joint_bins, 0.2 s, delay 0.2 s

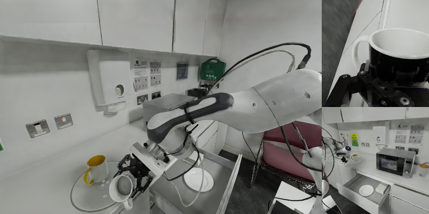R joints 70 26 -32 -105 83 141 38, 519 552 105, 11 73 -68, 80 34 50, 80. Camera 144 662 548, 74 -59 -32, -62 -78 0

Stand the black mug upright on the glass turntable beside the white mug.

106 135 152 137 161 131 124 117
